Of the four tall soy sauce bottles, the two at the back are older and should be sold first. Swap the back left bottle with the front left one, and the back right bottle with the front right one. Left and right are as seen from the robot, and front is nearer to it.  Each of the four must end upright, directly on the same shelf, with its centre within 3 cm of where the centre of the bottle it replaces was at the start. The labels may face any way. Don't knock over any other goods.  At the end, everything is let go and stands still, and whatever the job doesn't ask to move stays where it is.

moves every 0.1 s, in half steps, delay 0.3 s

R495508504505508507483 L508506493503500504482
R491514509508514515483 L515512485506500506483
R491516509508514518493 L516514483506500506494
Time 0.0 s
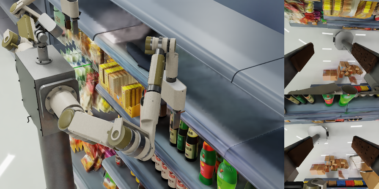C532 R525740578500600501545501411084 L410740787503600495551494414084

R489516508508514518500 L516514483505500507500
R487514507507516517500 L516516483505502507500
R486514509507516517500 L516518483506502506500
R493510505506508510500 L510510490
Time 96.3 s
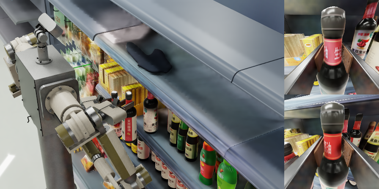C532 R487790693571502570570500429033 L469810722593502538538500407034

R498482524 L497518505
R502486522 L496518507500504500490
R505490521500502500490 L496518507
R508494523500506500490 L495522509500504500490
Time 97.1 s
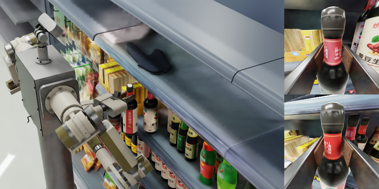C532 R489785702573501568568499427033 L468818725594502533533499406034

R513496527500506500490 L495526509502506501490
R513496527502508501490 L494526511
R514496525502508501490 L494526511500504500490
R514496525500508500490 L495526509
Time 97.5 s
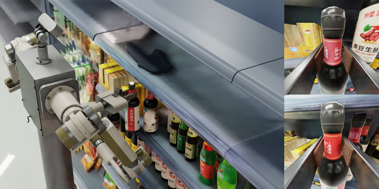C532 R492786708577502564564499423033 L467824726595502530530500405034

R514496525499508497490 L495526509500504500490
R516496525501510498490 L497518505
R517498523500510500490 L498510504
R517496523500508500490 L499506502501502498490
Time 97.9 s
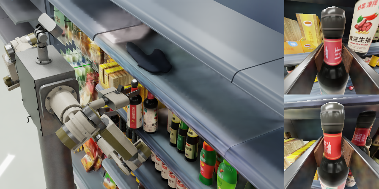C532 R495785713581501558558499419033 L466829728596502527527500404034

R517496523500508500490 L499506502
R513498518500506500490 L499504502
R514498517500506500490 L499504502
R521500516500508500490 L499504502
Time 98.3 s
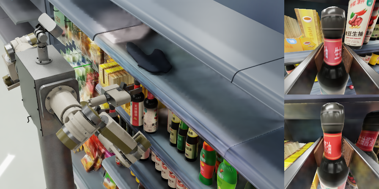C532 R499785717585501552552499415033 L466831729597501526526500403034

R522498519500508500490 L499506502500502500490
R522498519500508500490 L497506501
R522498519500508500490 L498506504
R522498519500508500490 L499504502
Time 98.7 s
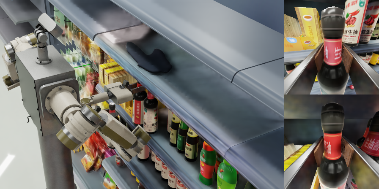C532 R503785720588501548548499412033 L465832729597502525525500403034

R523498517500508500490 L499506502
R524498515501506498490 L499506502500502500490
R524498515501506498490 L499506502
R525500516500508500490 L499504502
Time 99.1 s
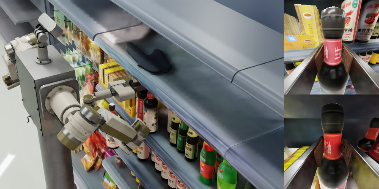C532 R508785724591501542542499409033 L465833730597501525525500403034

R512498511
R512496511 L500502500
R520500513500502500490 L500502500
R526500514500504500490 L499502502
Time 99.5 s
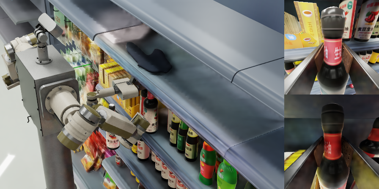C532 R512785727592501538538500408033 L465835730597502524524501403034

R525498516500504500490
R524496515500504500490 L498500499500502500490
R524498515
R524498515
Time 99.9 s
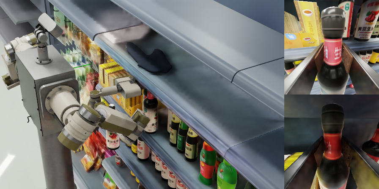C532 R517785729593501536536500407033 L465835730597502524524500403034

R523498512
R523498512
R519496510
R518498510
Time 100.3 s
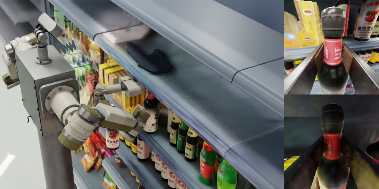C532 R521785732593501535535500407033 L465835730597502524524500403034

R511498506
R509498505
R512500507
R512500507
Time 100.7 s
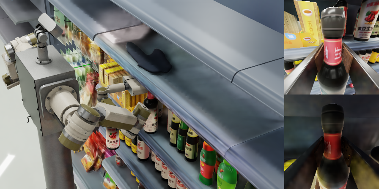C532 R525784734594501535535500406033 L465835730597502524524501403034

R512498507
R511498506
R509498505
R509498505
